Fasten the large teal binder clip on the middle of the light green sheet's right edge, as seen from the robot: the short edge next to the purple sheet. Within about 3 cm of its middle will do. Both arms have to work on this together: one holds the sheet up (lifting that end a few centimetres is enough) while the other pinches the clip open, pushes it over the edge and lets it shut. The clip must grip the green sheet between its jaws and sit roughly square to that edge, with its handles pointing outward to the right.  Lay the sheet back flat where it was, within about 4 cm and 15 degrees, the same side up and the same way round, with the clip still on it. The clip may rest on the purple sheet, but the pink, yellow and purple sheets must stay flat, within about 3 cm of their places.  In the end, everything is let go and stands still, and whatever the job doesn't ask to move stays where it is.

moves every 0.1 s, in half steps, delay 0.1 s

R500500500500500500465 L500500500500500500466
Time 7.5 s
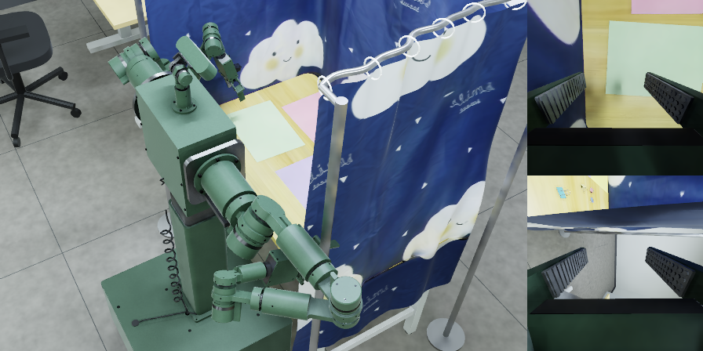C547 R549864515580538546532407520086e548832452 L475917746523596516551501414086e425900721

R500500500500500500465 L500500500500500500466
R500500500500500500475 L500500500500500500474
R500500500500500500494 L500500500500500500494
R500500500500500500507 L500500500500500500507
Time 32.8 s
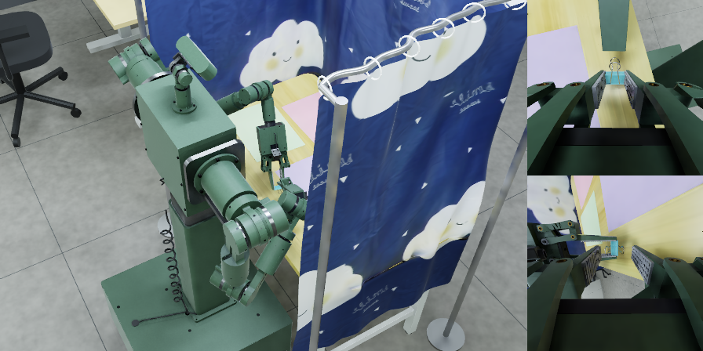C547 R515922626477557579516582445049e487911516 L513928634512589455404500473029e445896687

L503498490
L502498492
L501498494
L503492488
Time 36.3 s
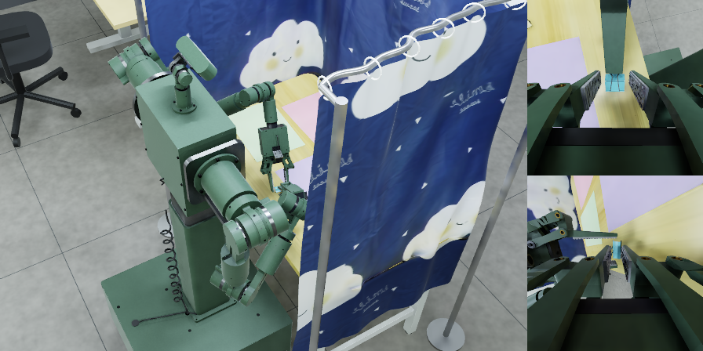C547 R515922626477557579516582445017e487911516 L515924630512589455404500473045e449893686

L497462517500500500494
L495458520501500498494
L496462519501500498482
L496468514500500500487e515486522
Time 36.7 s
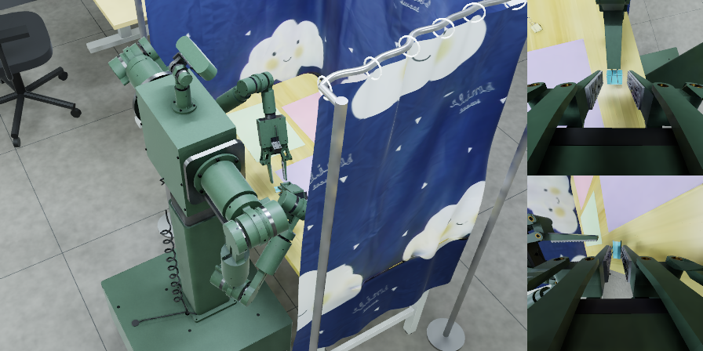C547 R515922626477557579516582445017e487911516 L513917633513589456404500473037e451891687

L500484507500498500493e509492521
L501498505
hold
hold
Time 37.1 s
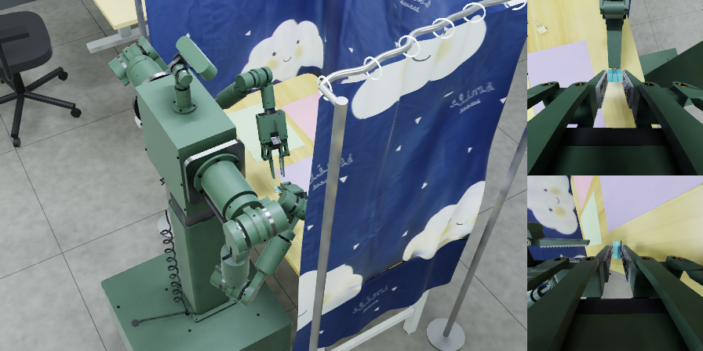C547 R515922626477557579516582445017e487911516 L513914635513589456404500472024e453889689

hold
L501502505499496502500e498500499
L508508518501484505500e498502496
L515516534506468510500e496504491
L518522552505454515500e494506487
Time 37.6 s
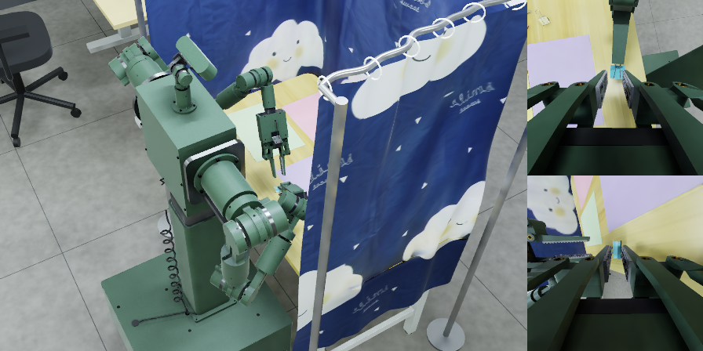C547 R515922626477557579516582445017e487911516 L514915638514590458407498463024e452890689

L518528566505442519500e493508484
L512534576508432523500e492508482
L504536585509426524500e491508479
L493536588509422524500e490508478
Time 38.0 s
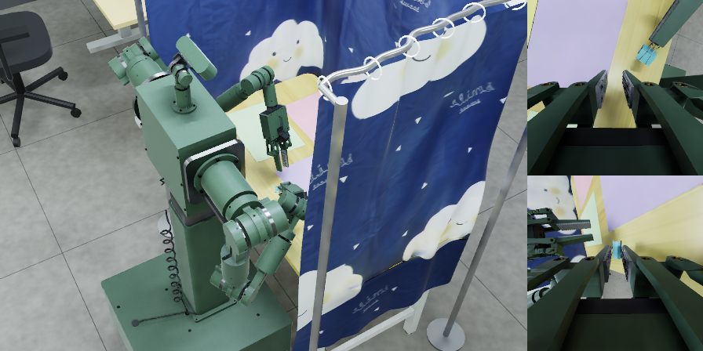C547 R515922626477557579516582445017e487911516 L517922654517594471436488424024e450891685

L482538587508418526500e490508478
L472536585511418525500e490506478
L463532580512422523500e490506478
L458528568510430519500e489506480
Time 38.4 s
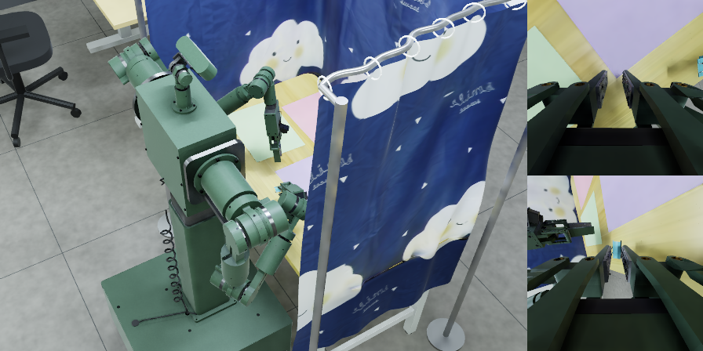C547 R515922626477557579516582445017e487911516 L513929673511599489496489401024e448893681

L457524558509438517500e489506482
L460518546510448515500e493504484
L469512530507462511500e495502488
L481508517503478506500e497502494
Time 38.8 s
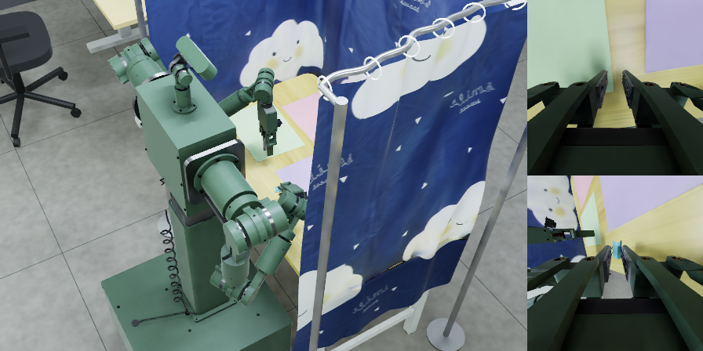C547 R515922626477557579516582445017e487911516 L504934685502600499539498408024e446894677

L494504506501492503500e498500499
hold
hold
hold
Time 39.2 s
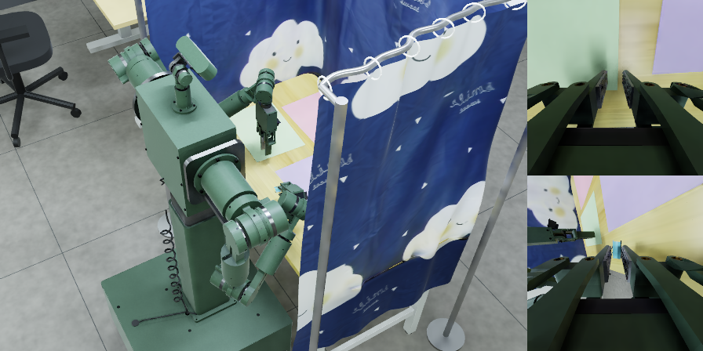C547 R515922626477557579516582445017e487911516 L502935686500600500545500411024e446894677

hold
L500512500
L502524501
L502518501
L502518501e492510526
L502526501e488514532
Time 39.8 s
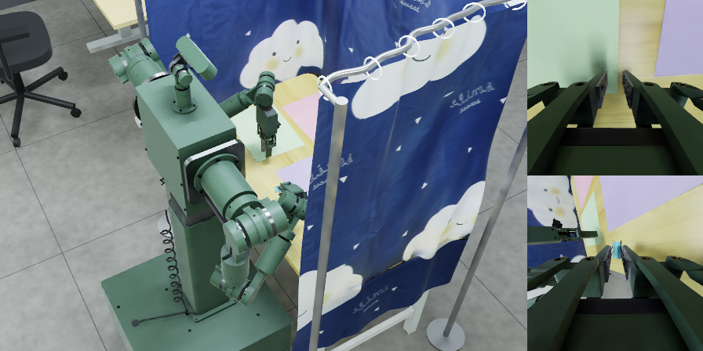C547 R515922626477557579516582445017e487911516 L503938686500600500546500411024e444895677

L500520504
L499512502
L500512500
L500512500
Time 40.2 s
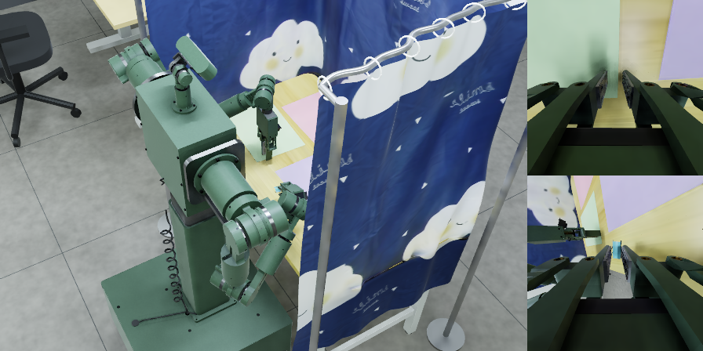C547 R515922626477557579516582445017e487911516 L503942687500600500546500411024e443897681

L500510500e495506520
L500504500500500500476e496504519
L499502502500500500475
L498500499500500500484
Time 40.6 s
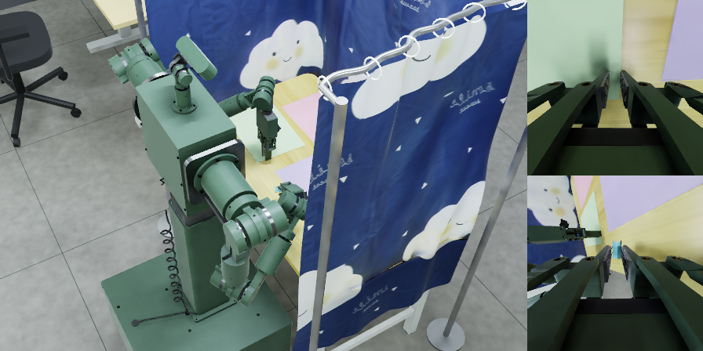C547 R515922626477557579516582445017e487911516 L503943687500600500546500411012e442898684

L497496501500500500493
L500498500500500500493
L500500500500500500493
L500490500
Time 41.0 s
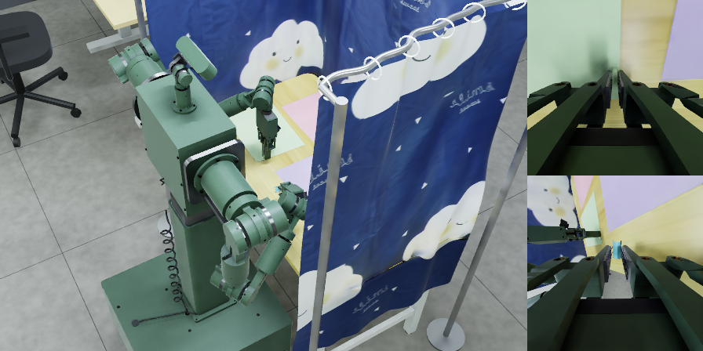C547 R515922626477557579516582445017e487911516 L503943687500600500546500411008e442898684

L500480500
L499468502
L498460503
L499452506e522484517
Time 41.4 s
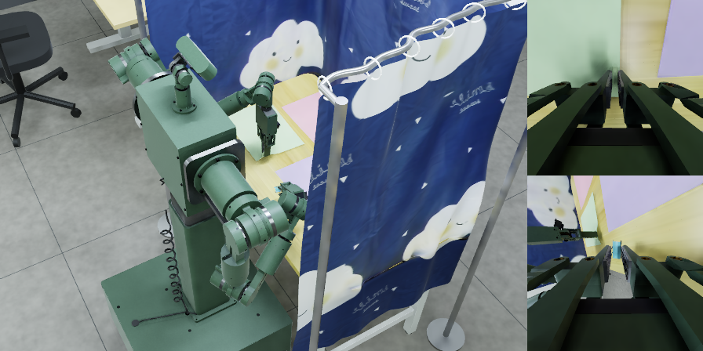C547 R515922626477557579516582445017e487911516 L502938687500600500546500411008e445896684

L497448510e525482521
L497458512
L498468511
L500482504
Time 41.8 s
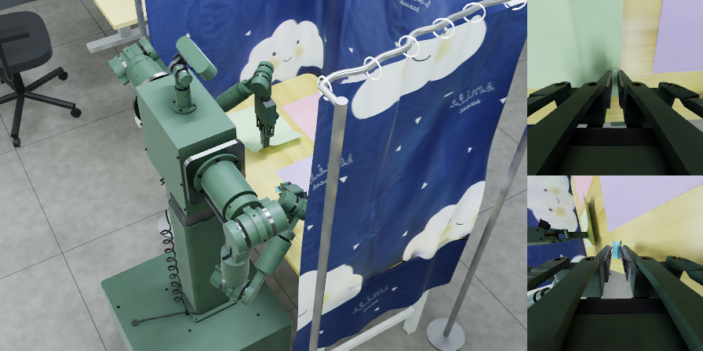C547 R515922626477557579516582445017e487911516 L501928689500600500546500411008e449893686

L502494501
hold
hold
hold
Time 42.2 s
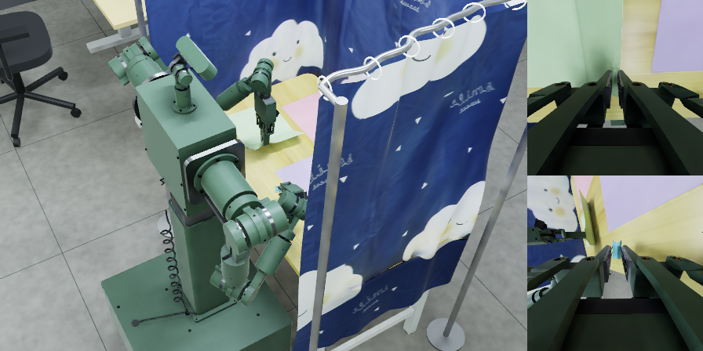C547 R515922626477557579516582445017e487911517 L501927690500600500546500411008e450892686

R498500508e502500504
R496500530502496501490e516500516
R495498557503490502490e535500532
R495498580506488501490e548498544
R495498596506486501490e558494552
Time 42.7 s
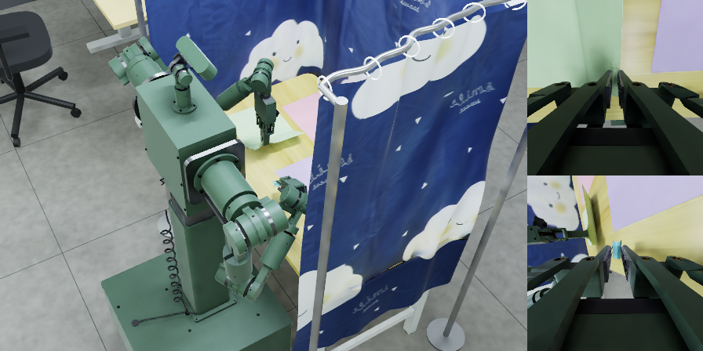C547 R514922635473555579517583447017e492911522 L501927690500600500546500411008e450892686

R494498605503486502490e568486562
R497498609503486502490e572480567
R500500608502486501490e574472568
R507500603499490497490e574464568
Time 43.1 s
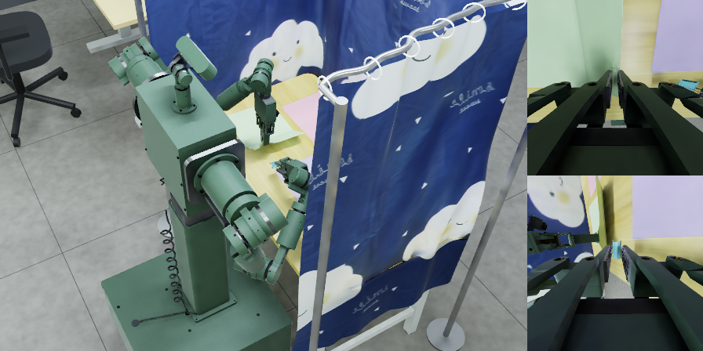C547 R513922658464552577521585452017e506908535 L501927690500600500546500411008e450892686

R515500594499494497490e568458562
R522504582497496498490e561456558
R526504571e552454553
R525502556498500496490e542460543
